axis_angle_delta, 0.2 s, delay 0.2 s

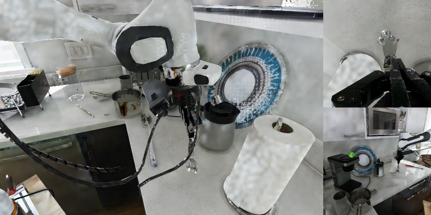R 476 -352 217, 10 -15 -98, 59 80 -6, 4. Camera 127 -544 548, 64 56 -52, 64 -77 -3

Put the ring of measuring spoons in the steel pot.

position: 1.1 7.7 1.1; rotation: -0.08 -0.04 1.00 6.8; gripper: 0.0
